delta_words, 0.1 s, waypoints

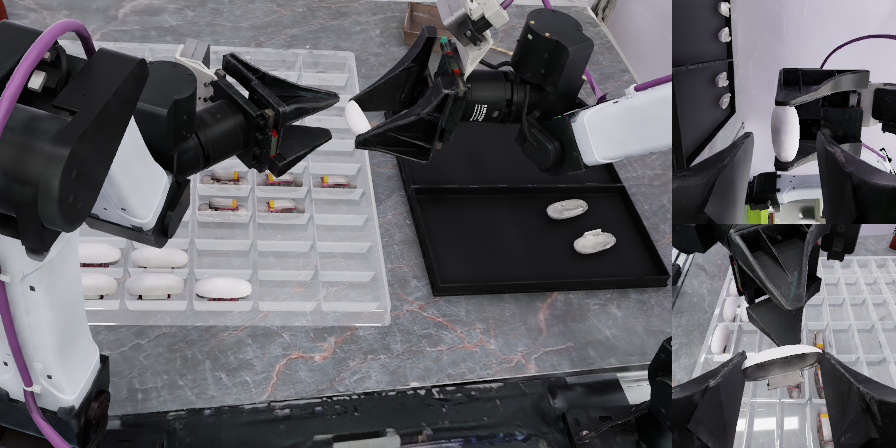R 114 532 586, -99 1 -11, -11 2 99, 56. L 68 539 589, 75 2 66, 0 -100 3, 47. Camera 713, 12 77 63, 99 -16 0

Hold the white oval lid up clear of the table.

R right 0 tipaway 0 close 11 L right 0 tipaway 0 open 1
